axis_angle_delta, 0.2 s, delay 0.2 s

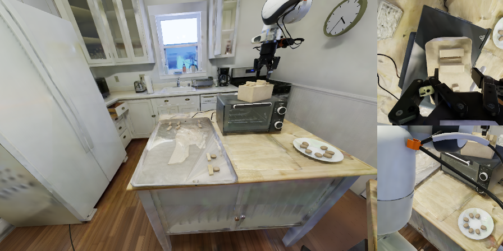R 604 -316 333, -1 1 -100, -94 34 2, 65. Camera 298 483 428, 71 -53 -47, -63 -78 -7

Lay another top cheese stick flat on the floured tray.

position: 0.1 -0.1 -1.9; rotation: -0.59 -0.79 -0.14 1.1; gripper: 6.6
